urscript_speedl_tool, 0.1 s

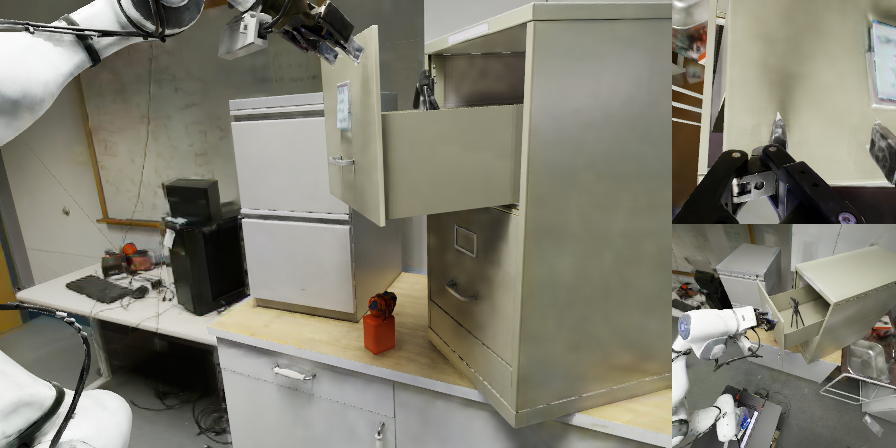R 22 -89 744, 69 54 48, -55 -3 83, 60. Camera 627, -2 25 97, 100 6 0

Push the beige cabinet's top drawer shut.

speedl(in_tool([-0.084, -0.062, 0.153, 0.00, -0.13, -0.02]), a=5)
rq_move(72)
